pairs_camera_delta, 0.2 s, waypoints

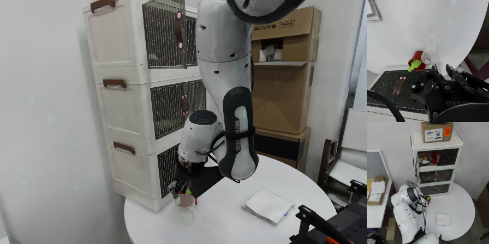R -13 254 711, -17 78 60, -74 30 -60, 35. Camera 591, -6 -96 -28

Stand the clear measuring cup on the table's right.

position x=-6 y=+28 z=+18 rotation rx=+0.1 ry=+0.0 rz=+0.1 grip=+1
